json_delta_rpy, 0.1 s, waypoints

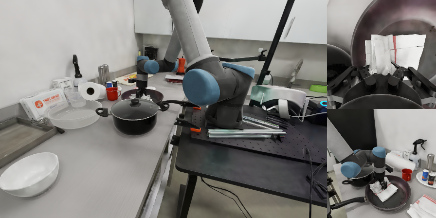R 487 -249 38, 0 14 -99, 2 -99 -14, 53. Camera 140 558 444, 20 -87 -46, -97 -25 6

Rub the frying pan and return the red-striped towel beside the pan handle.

{"arm": {"position": {"x": -0.6, "y": -9.6, "z": 1.3}, "rotation": {"roll": 0.1, "pitch": 0.0, "yaw": 0.1}, "grip": 0.15}}
